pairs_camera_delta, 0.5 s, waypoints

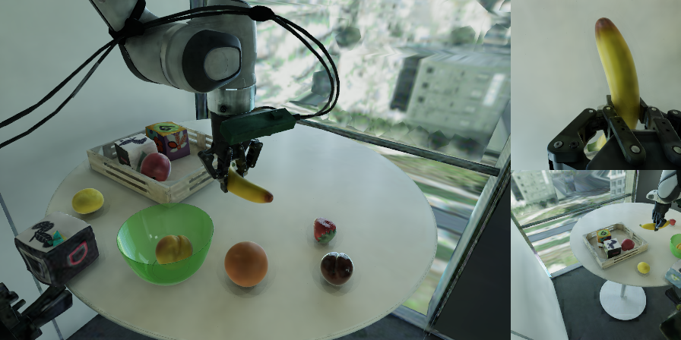R -50 29 673, -2 86 51, -83 26 -48, 35. Camera 430, 4 -87 -49

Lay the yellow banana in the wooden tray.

position x=-39 y=-54 z=+53 rotation rx=+0.4 ry=-33.8 rz=-17.8 grip=-34
